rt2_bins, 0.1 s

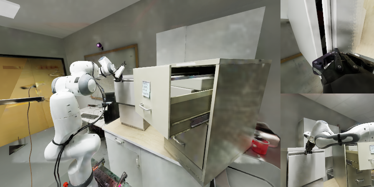R 666 250 622, 73 5 -68, -68 9 -73, 1. Camera -176 -552 734, 81 54 -23, 54 -84 -5

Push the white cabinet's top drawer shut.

0 130 128 128 129 128 128 251
